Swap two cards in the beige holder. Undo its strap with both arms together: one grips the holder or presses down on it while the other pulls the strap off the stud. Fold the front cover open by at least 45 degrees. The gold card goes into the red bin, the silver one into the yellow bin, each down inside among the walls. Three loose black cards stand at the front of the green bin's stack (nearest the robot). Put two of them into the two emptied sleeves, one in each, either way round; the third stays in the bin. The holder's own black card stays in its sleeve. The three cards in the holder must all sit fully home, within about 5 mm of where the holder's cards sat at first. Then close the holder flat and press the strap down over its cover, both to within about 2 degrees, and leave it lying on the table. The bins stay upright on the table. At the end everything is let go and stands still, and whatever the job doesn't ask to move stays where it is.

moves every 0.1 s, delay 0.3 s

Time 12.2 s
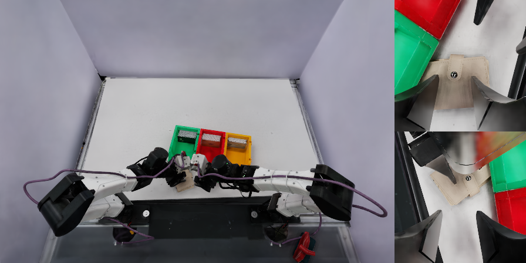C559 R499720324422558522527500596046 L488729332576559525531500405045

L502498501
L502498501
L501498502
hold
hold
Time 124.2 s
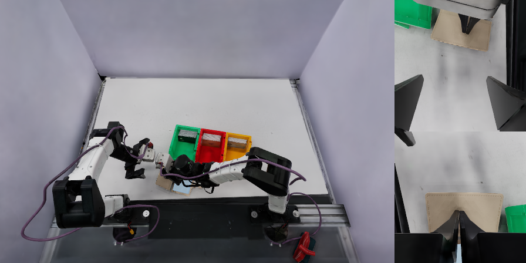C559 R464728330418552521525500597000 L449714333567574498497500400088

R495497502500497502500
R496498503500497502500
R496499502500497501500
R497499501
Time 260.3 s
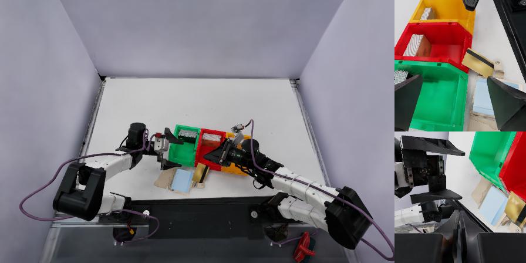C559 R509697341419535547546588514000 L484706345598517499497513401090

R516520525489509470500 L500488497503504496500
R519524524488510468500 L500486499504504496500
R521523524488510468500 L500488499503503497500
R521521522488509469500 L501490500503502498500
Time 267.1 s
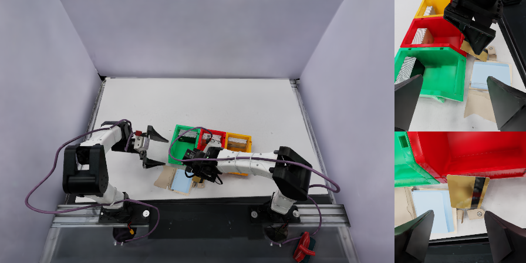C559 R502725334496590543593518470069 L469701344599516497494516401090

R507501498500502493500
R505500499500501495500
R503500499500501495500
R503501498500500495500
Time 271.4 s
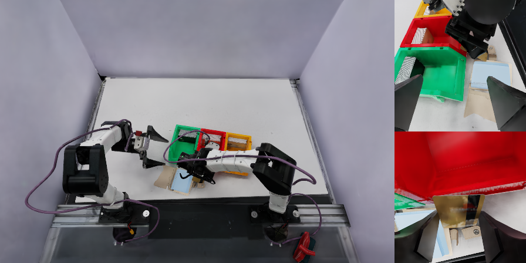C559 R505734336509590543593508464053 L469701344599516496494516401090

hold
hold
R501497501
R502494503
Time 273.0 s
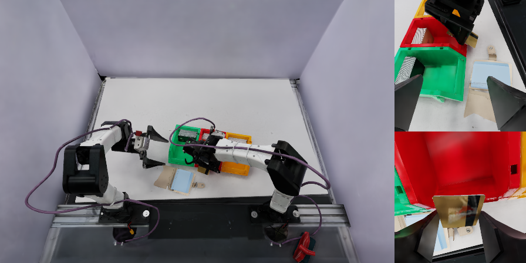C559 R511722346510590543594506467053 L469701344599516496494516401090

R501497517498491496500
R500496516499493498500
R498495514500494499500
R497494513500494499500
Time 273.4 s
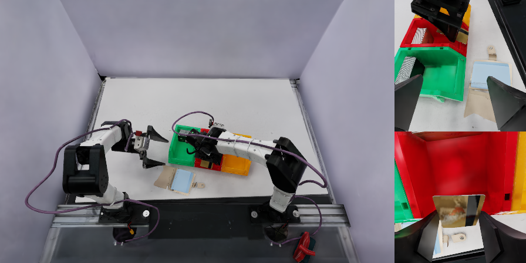C559 R513722350510590541597501474053 L469701344599516496494516401090

R497494513500495499500
R497494514500495499500
R498495513500496499500
R497495510501497500500
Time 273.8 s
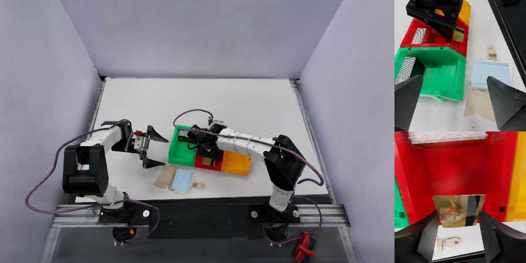C559 R514722353511591540598497480053 L469701344599516496494516401090

R496495507
R495495506
R494495505
R494495506
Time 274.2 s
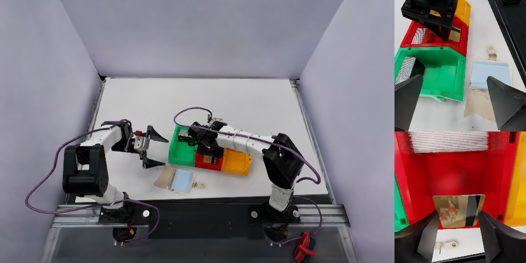C559 R515722355511591540598496482053 L469701344599516496494516401090

R494495506
R495495505
R496496504
R498498502
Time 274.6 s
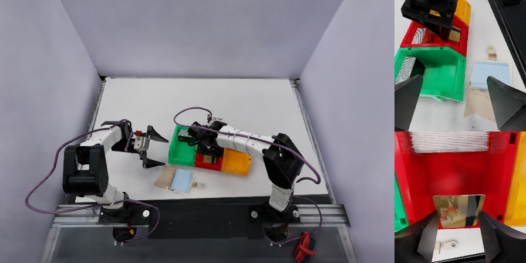C559 R515722355511591540598496483053 L469701344599516496494516401090

hold
hold
hold
R502506503499500500500 L496502498500500504500
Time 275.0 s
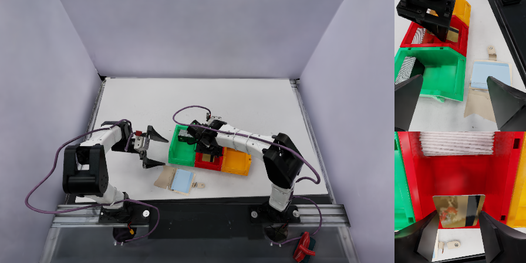C559 R514721356510591541599497483053 L469701344599516496494516401090

R503512506498501500500 L492503496499501508500
R504520510497501500500 L486506492499502515500
R503525511496501501500 L481508490497503520500
R502525508497500501500 L476510486495503524500
R501522505 L474512484493502526500
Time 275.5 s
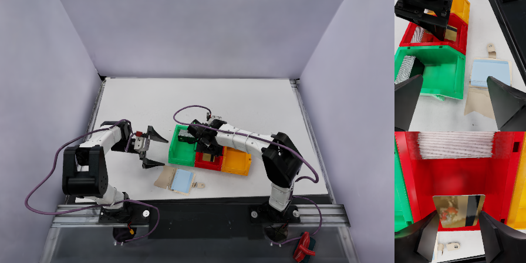C559 R514722358510591540598497482053 L469701344598520496492517402090

R501520501 L473514481491501528500
R501520500 L472514480489500528500
R502516498 L478512484487498522500
R502512498499500500514 L480511484485496520500
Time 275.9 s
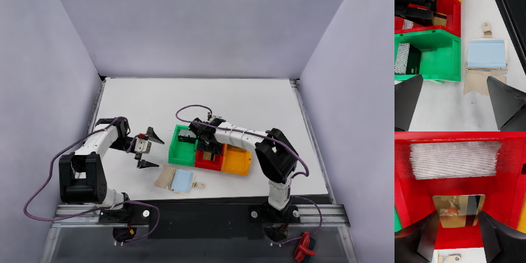C559 R515728361510592538598497481053 L463703341590543493482521404090

R500509497500500501507 L482511484484494518500
R500508497 L483509483484493517500
R499508497 L485507484484492515500
R499508497 L487506484483491514500
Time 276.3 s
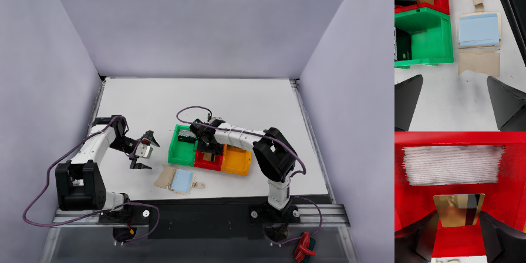C559 R516731362511592538598496482059 L457706340580559491474520406090

R499508497 L488506485482490514500
R500508497 L488506485482489514500
R500507497 L488505485483488514500
R500507497 L490504486483486511500
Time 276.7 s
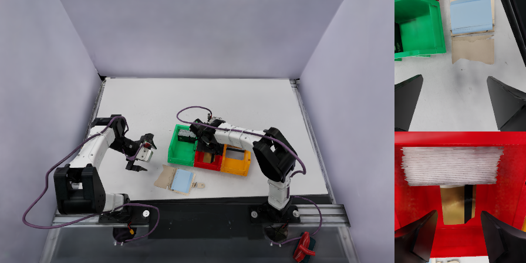C559 R516731362511592538598496482059 L454707338574567489469519407090

R500507497 L493503487483485508500
R500507497 L495502488482484506500
R500506497 L496502489482484505500
R500506497 L497502489482484505500
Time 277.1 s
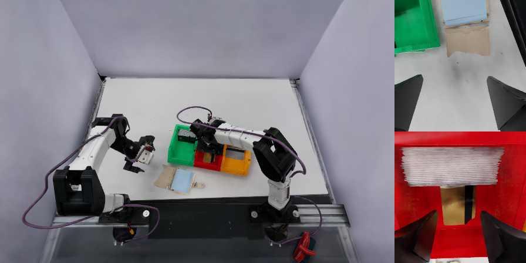C559 R515731362510592538598496482058 L451708337567573488465517408090

R500507497 L497502489482484505500
R500507497 L497501490483485504500
R500506497 L498501492485486503500
R500506497 L498501493487487503500
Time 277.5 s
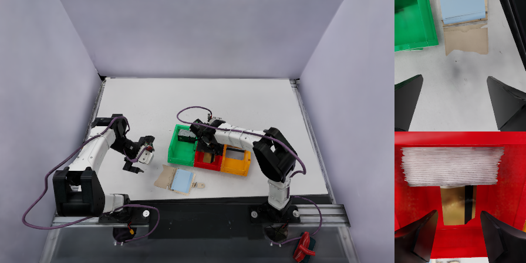C559 R515731362510592538598496482058 L451708336566574487466514407090

R500506497 L498502495488488502500
R500507497 L499502496490490502500
R500507497 L499501497492491501500
R501507497 L499501498494493501500
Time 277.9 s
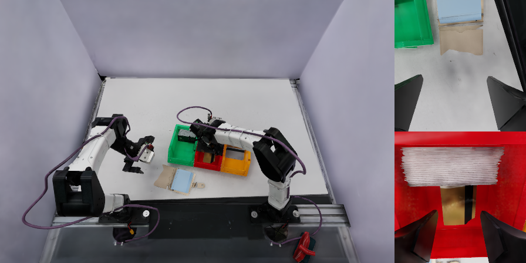C559 R515731362510592538598496482058 L451708335566574486469509405090

R500506497 L500500498495494501500
R500506497 L500500499497496501500
R500506497
R500500496
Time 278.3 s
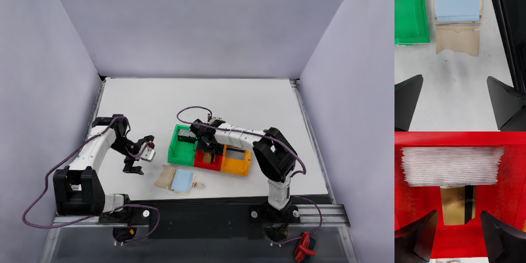C559 R515731362510592538598496482058 L450708334566574485475503403090

R500493495
R499483493
R500474492
R499459490499500501496
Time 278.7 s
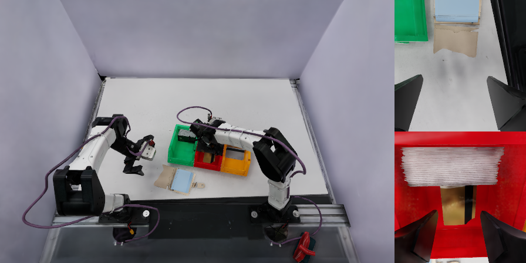C559 R515731362510592538598497482058 L450708334566574485478500402090

R498447489500500501495
R496443489501500501492
R496446487
R497460488500496498495
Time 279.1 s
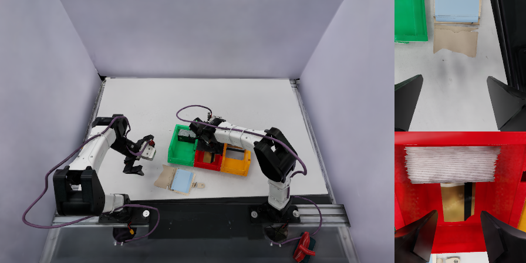C559 R515727362511592537598496482057 L450708334566574485478500402090

R499471490500492495500
R498479493502486493495
R496482497504480490500
R493486501505475488495
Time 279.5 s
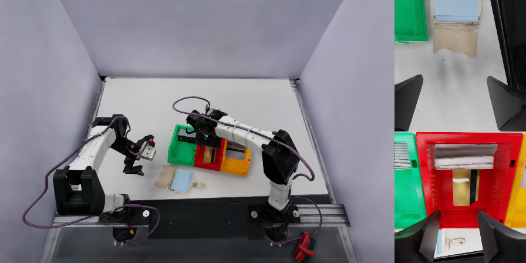C559 R512714362508592539599498484049 L450708334566574485478500402090

R492489505507473487500
R491493509507473486495
R490494511508473486500
R486492514509472487495
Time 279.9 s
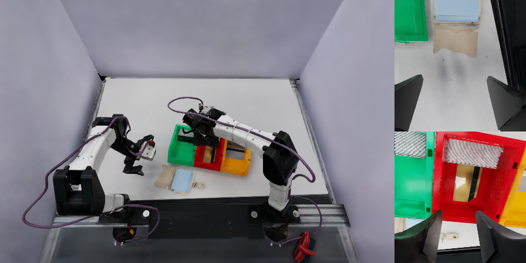C559 R509710361505590542600492503043 L450708334565574485478500402090

R483491515510472488500
R482490515510472488495
R482490515510472489500
R482490515510472489495
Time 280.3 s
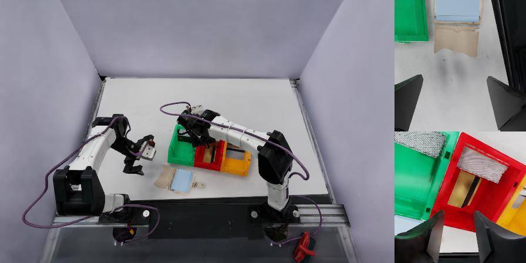C559 R506711363504588547594481528038 L450708334565574485478500402090

R482490515510472489500
R480489516510472489495
R478489516510472490500
R478489516510471490500
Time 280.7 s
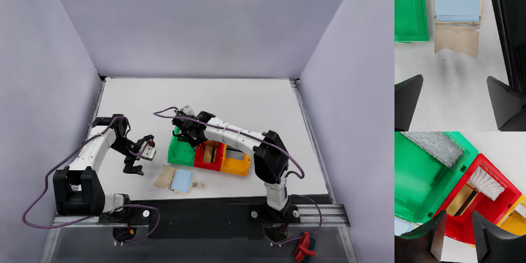C559 R502710367500586552581470550033 L450708334565574486478501402090

R478489515510471490500
R477488515510471491495
R476489514510471491495
R475490513509471491494
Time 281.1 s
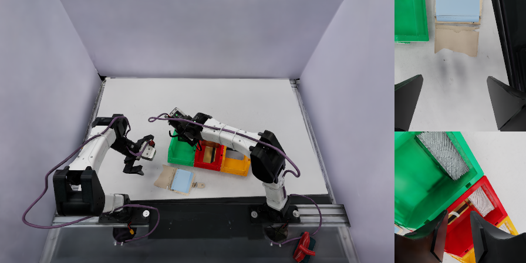C559 R498710370495584555565461566030 L450708334565574486478501402090

R475491511509471492500
R475494508508471492495
R476496507507471493500
R479505504505478495500
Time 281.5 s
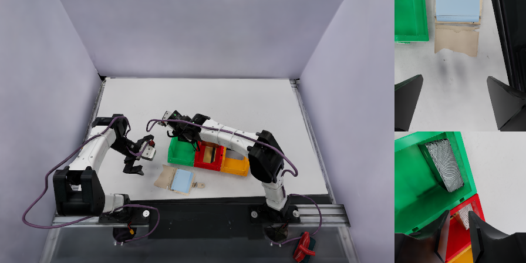C559 R494709374488581558539450577023 L450708334565574486478501402090

R482515503503485497500
R485521500502491499500
R488523498501494500500
R491520497501496501500
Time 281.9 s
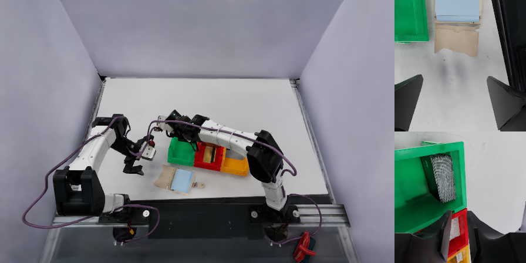C559 R490709377481578559519444581020 L450708334565574486478501402090

R491514497501497502500
R490510497501498503495
R490509496501498502495
R492511496
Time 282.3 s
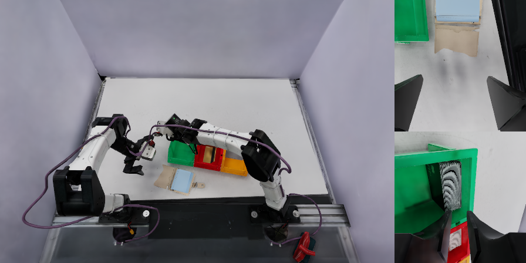C559 R490716378481579558515443581020 L450708334565574486478501402090

R493512495
R494513495
R493509495
R493506495
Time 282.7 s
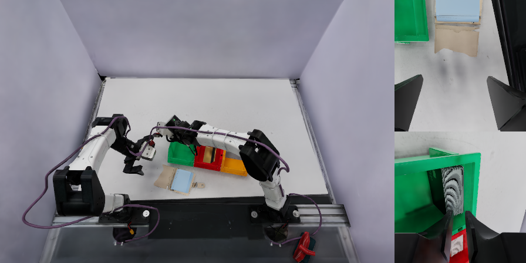C559 R489718378480578559515443581015 L450708334565574486478501402090

R493503495
R493502495
R494503494
R494503494
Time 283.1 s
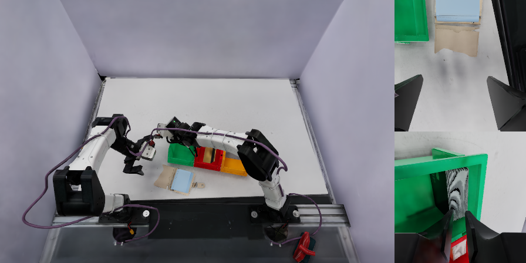C559 R489720378480578559515443581015 L450708334565574486478501402090

R495502495
R496501497
R498500499
hold
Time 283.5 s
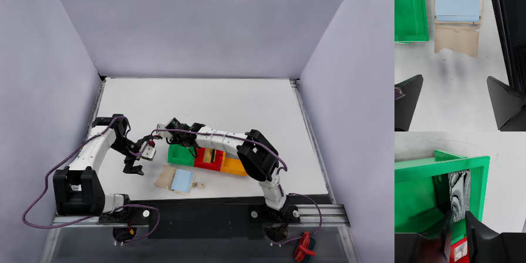C559 R488721377479578559515443581015 L450708334565574486478501402090

hold
hold
hold
R500503499
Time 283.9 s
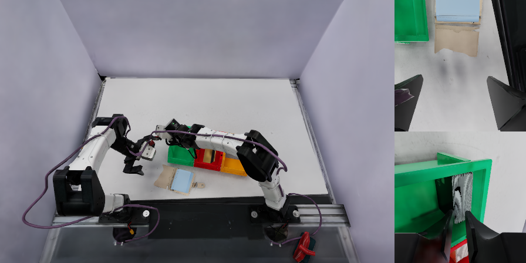C559 R487721377478578559515443581015 L450708334565574486478501402090

R499505498
R499508497499501500500
R497509497
R497509497
R498508497
R499506498
R499505499
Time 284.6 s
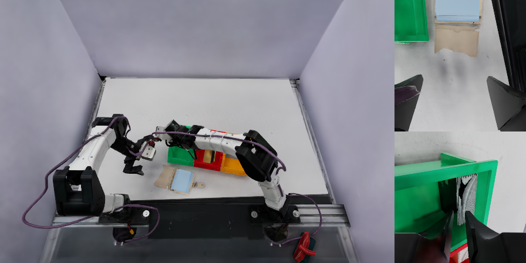C559 R487723376478578558514443581015 L450708334565574486478501402090

R499504500
R499505500
R499505500
R500505500
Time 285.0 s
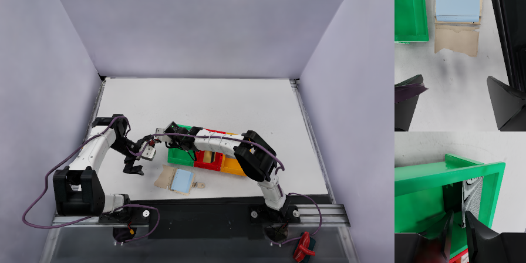C559 R487724376478578558513443581015 L450708334565574486478501402090

R500504500
R500503499
R501503499
R501503499
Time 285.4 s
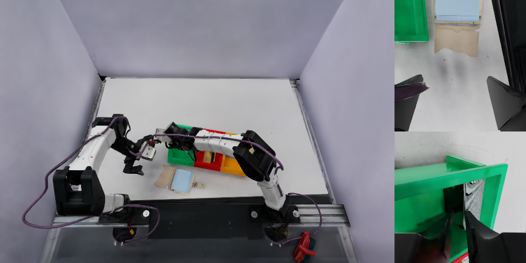C559 R487725376478578558513443581015 L450708334565574486478501402090

R501503499
R501503499
R501503499
R501503499
R501503499
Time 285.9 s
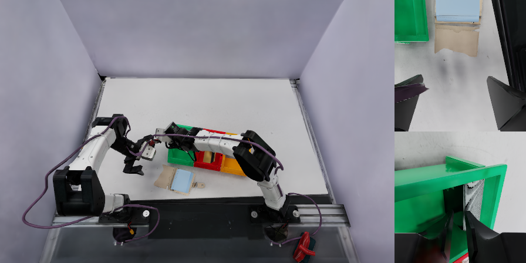C559 R486725376478578559514443581015 L450708334565574486478501402090

R501503499
R501503499
R501503499
R501503499
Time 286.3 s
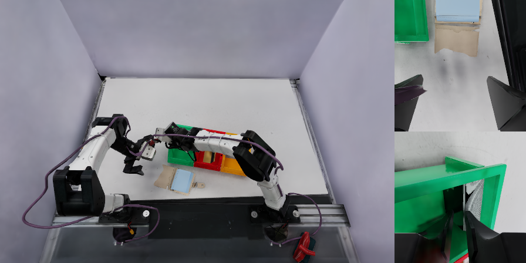C559 R486725376478578559515443581015 L450708334565574486478501402090

R501502499
R501502499
R501502499
R501502499
R501502499
R501502499
R501502499
R501502499
R501502499
R502502499
R502502499
R502502499
R502500500
R501498500
R501496500
R501495500
R501493500
R500492500
R500492500
R500492500
R500493499
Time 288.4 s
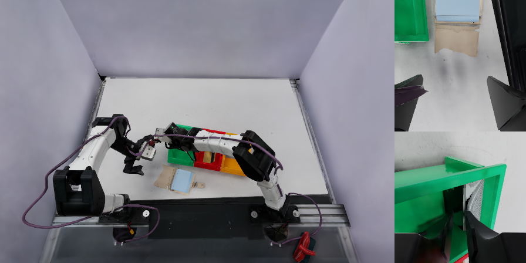C559 R486725376478578559515443581015 L450708334565574486478501402090

R499494498
R499495498
R498496499
R498497500
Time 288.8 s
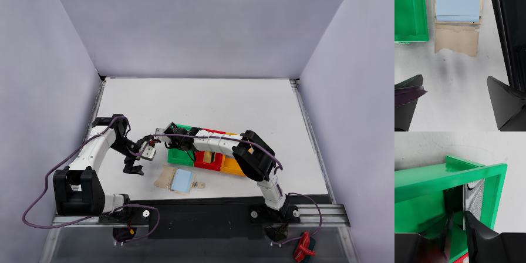C559 R487725376479578558515443581015 L450708334565574486478501402090

R498498500
R498498500
R498498500
R498498500
R498498500
R498498500
R498498500
R498498500
R498499500
R498499500
R498499500
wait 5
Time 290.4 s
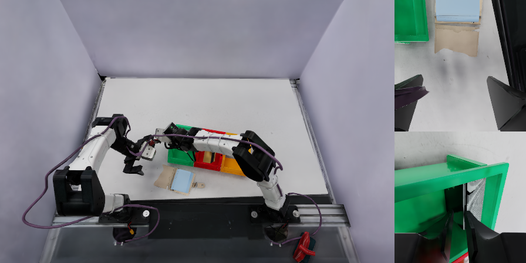C559 R486725375479578558515443581015 L450708334565574486478501402090

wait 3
R500497501
R500495501
R500494501
R501492501
R501490501
R501489501
R501489501
R501489501
R501489501
R501489501
R501490501
R501492501
R501493501
R500495501
R500496501
R500497501
R500497501
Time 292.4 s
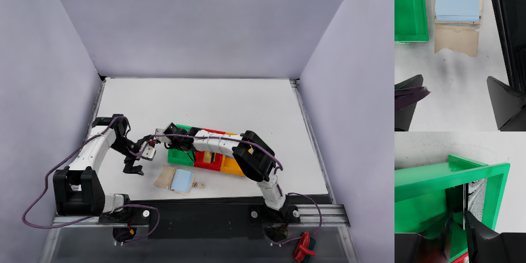C559 R487725375479579558514444582015 L450708334565574486478501402090

R500497501
R500497501
R500497501
R500497501
R500497501
R500497501
R500497501
R500497502
R500498502
R500498502
R500499502
R499498502
R499498502
R499499502
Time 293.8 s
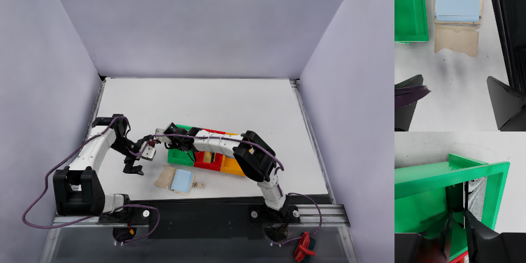C559 R487725375479579558514444582015 L450708334565574486478501402090

R499499502
R499499502
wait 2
R500499500
R500498499
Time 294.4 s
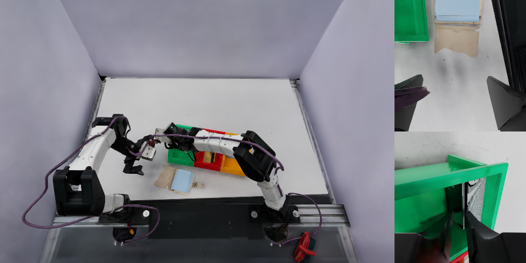C559 R486724375478578558515444581015 L450708334565574486478501402090

R500498499
R500498498
R500499498
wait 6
R500502499
R501502499
R501502500
R502502500
hold
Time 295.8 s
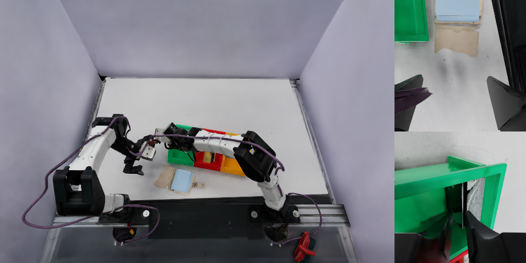C559 R486724374479578558514444581015 L450708334565574486478501402090

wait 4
R500501500
R500502499
R499502499
R499502500
R498502500
R498503500
R498503500
R499503500
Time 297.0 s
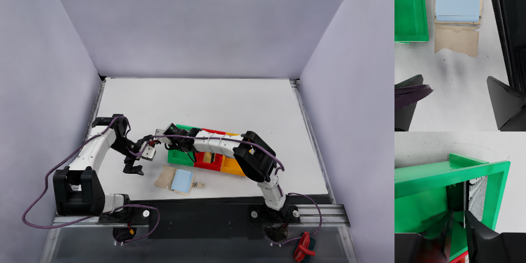C559 R487725374479579558515444581015 L450708334565574486478501402090

R499502500
R499503500
R499502500
R499502500
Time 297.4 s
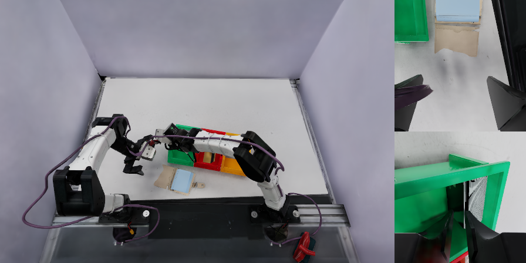C559 R487725374479578558515444581015 L450708334565574486478501402090

R499502500
R499502500
R500502500
R500502500
R500502500
R500502500
R500502500
R500502500
R500502500
R500502500
R500502500
R500502500
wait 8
R500501499
R500502499
R500503499
R500503499
R500503499
R501503499
R501503499
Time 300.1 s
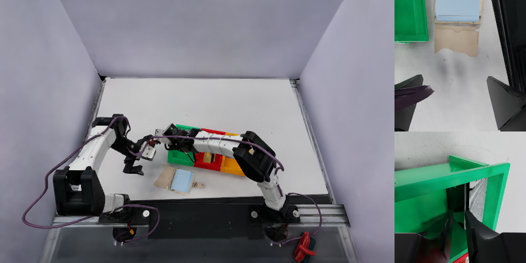C559 R486725375478578559515443581015 L450708334565574486478501402090

R501503498
R501503498
R501503499
R501503498
R501503498
R501503498
R501502498
